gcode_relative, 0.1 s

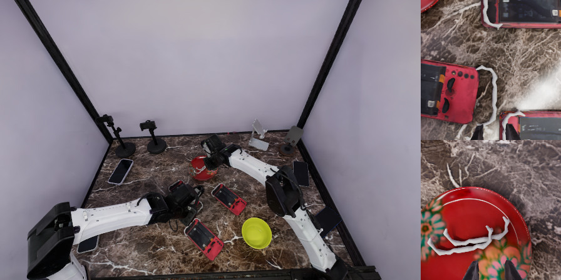R 498 -29 56, 46 32 -83, 53 -85 -4, 24. L 250 53 64, 34 -31 -89, -67 -74 0, 24. Camera -63 -41 826, 68 0 -73, -3 -100 -3

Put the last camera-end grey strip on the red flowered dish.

T1 G91 G1 X-14.1 Y-8.2 Z-0.4 A0.1 B2.0 C-5.9 S24.6
T2 G91 G1 X0.0 Y0.0 Z0.0 A0.0 B0.0 C0.0 S24.7
